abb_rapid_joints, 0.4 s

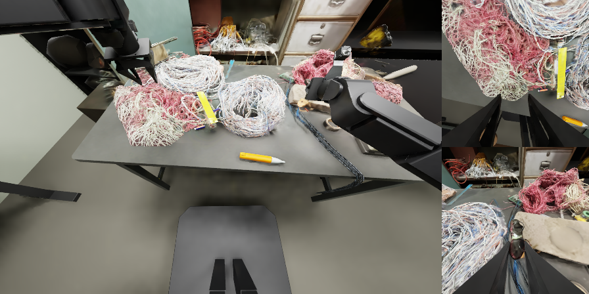R joints -41 50 51 -110 -53 -54 43, 640 -312 108, 85 -10 -51, -12 -99 -1, 24. L joints 103 -44 -103 101 112 65 -66, 599 254 178, 17 3 -98, 18 -98 1, 45. Torso joints 140. Base. Camera 219 27 396, 51 1 -86, -1 -100 -1
T_ROB_R: MoveAbsJ [-41.2,50.2,51.0,-110.2,-52.5,-53.8,42.9], vmax, fine, tool0;
T_ROB_R: g_MoveTo 23.8;
T_ROB_L: MoveAbsJ [103.5,-43.9,-103.4,100.5,111.8,65.0,-65.9], vmax, fine, tool0;
T_ROB_L: g_MoveTo 45.1;
Set_torso [140.0];
Set_base [0.0,0.0,0.0];

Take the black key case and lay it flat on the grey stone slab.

T_ROB_R: MoveAbsJ [-37.7,52.9,44.8,-106.9,-54.6,-50.2,42.0], vmax, fine, tool0;
T_ROB_R: g_MoveTo 18.9;
T_ROB_L: g_MoveTo 45.6;
